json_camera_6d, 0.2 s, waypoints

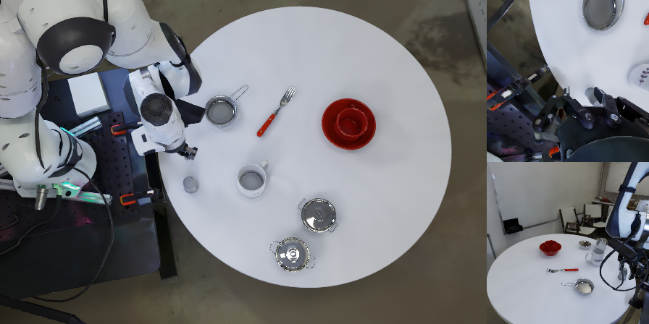R -188 -27 1364, 0 25 97, 92 38 -10, 62. Camera 1415, 0 -25 -97
{"arm": {"position": [-0.188, -0.027, 1.364], "rotation": [0.389, -0.891, 0.235, 0.921, 0.377, -0.098], "gripper": 0.062}}

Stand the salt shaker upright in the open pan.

{"arm": {"position": [-0.188, -0.024, 1.363], "rotation": [0.391, -0.890, 0.234, 0.921, 0.378, -0.098], "gripper": 0.062}}
